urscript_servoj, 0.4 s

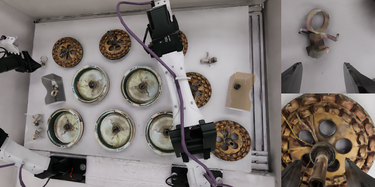R joints 14 137 125 -41 8 -1, 564 -186 96, 60 -1 -80, 17 -98 14, 49. L joints 23 130 112 -44 17 30, 497 473 70, 53 -11 -84, -20 -98 1, 45. Camera 292 -197 698, 9 19 -98, 2 -98 -19
servoj([0.2365, 2.3858, 2.1809, -0.7211, 0.1466, -0.0235]) # right
rq_move(117) # right
servoj([0.3999, 2.2710, 1.9599, -0.7723, 0.3043, 0.5182]) # left
rq_move(127) # left

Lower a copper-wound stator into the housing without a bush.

servoj([0.2361, 2.3935, 2.1781, -0.7187, 0.1414, -0.0231]) # right
rq_move(255) # right
rq_move(126) # left
